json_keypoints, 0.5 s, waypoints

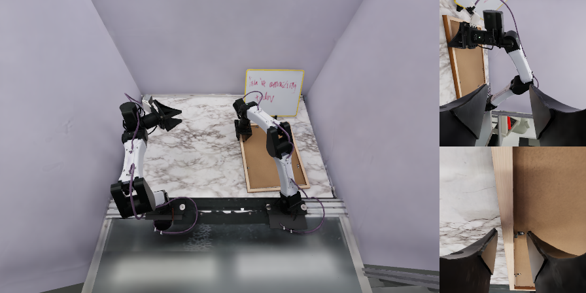R 400 -104 30, 9 3 -100, 5 -100 -2, 42. L 328 214 326, 61 -78 -12, 2 -13 99, 59. Camera -187 38 959, 49 -1 -87, 0 -100 1
{"right": {"points": [388.8, -107.5, 149.1, 398.5, -72.9, 30.4, 401.9, -135.3, 29.0]}, "left": {"points": [254.6, 308.0, 340.1, 328.5, 208.7, 365.4, 327.1, 219.2, 286.8]}}

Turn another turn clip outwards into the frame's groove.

{"right": {"points": [383.2, -112.0, 168.5, 386.6, -85.5, 48.5, 390.4, -138.5, 48.7]}, "left": {"points": [254.5, 308.0, 339.9, 328.5, 208.6, 365.6, 326.9, 219.2, 286.2]}}
